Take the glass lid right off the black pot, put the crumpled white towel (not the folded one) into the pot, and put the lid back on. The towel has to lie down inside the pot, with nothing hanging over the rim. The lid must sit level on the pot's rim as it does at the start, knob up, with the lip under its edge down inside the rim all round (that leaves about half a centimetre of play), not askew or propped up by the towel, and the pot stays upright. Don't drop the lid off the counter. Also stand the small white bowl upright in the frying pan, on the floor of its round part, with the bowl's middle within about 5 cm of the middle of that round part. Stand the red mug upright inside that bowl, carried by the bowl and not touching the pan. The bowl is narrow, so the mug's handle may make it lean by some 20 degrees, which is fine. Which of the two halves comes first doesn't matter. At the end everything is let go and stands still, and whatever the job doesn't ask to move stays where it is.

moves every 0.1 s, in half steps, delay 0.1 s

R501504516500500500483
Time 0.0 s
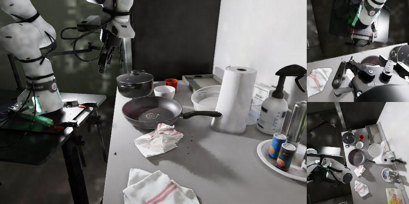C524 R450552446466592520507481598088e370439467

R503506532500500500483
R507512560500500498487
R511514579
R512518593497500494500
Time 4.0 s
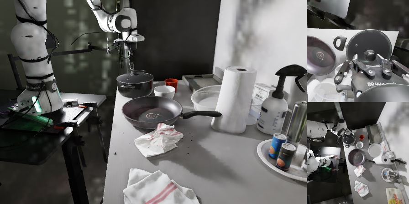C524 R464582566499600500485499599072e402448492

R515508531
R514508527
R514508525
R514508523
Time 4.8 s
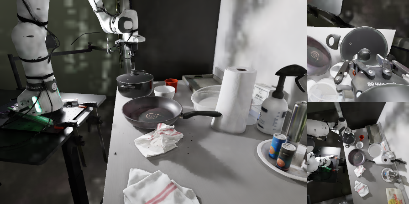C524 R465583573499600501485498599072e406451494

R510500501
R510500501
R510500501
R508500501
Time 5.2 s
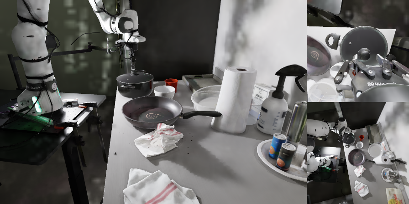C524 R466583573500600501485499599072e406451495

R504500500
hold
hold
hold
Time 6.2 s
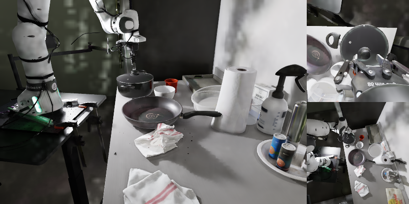C524 R466584573500600500485500599072e407451495

R506526501
R506526505
R509524507
R507518509
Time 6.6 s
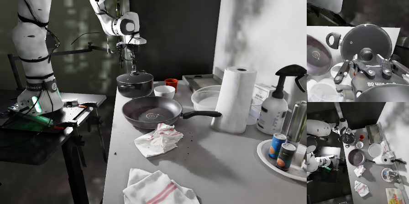C524 R467588571499600498485502599072e409453496

R507518509
R507518511
R507520509506500497500
R507518511506500497500
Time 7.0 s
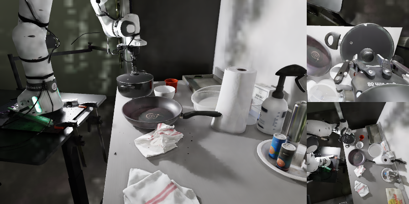C524 R467590571499600498485502599072e410454497

R507514509506500497500
R507510511506500497500
R505506512506500495500
R505504512506500495500
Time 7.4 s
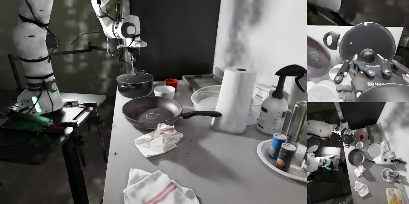C524 R467591571498600498485502599072e411455497

R505502510506500497500
R505502510
R503502506
R500504502
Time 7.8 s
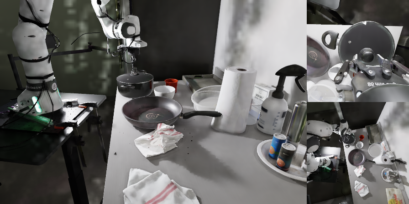C524 R468591572500600499485501599072e411455497

hold
hold
R498500496
R498498496
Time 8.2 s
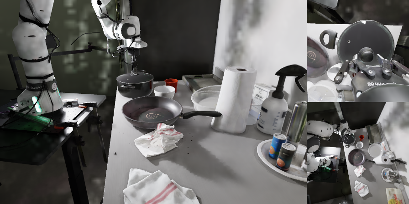C524 R468592573500600500485500599072e411455498

R498498498
R498498498
R498496498
R498496498
R498496498
R498496498
R498496498
R498496500
R498496500
R498496500
R498496500
R498496500
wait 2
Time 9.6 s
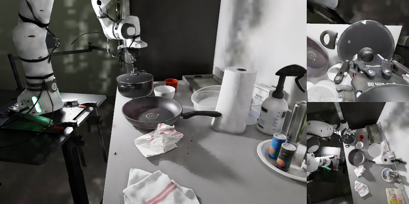C524 R468592572500600500485500599072e411455497

hold
hold
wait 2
R500500500498500500460
R500500500498500500460
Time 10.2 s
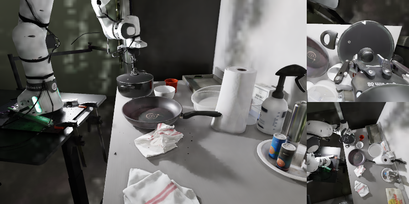C524 R468591572500600500485500599069e411455497

R500500500498500500460
R500500500498500500460
R500500500498500500460
R500500500498500500460
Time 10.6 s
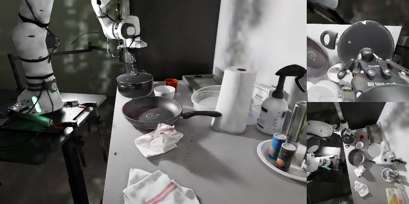C524 R468591572500600500485500599046e411455497

R500500500498500500460
R500500500498500500460
hold
hold
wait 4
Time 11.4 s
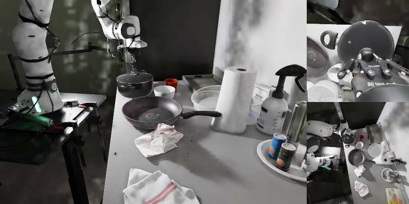C524 R468591572499600500485500599046e411455497

hold
hold
R502490500
R502478500
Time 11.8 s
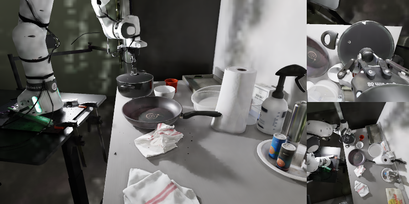C524 R467591572499600499485500599046e411455497

R502464498
R503450494
R512440479
R517434464
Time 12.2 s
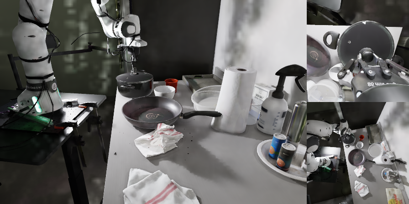C524 R467589571499600497485503599046e410453496

R525436442506500497490
R529442423506500497490
R528450407506500497490
R528456401506498497490
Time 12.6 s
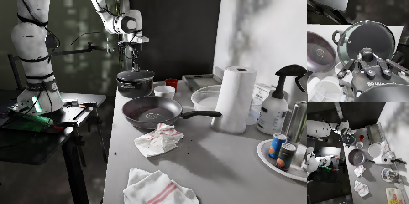C524 R471583564499600497486503599046e407451493

R528462401506498497490
R528466401506498497490
R530472403506500495490
R532476403506500495490
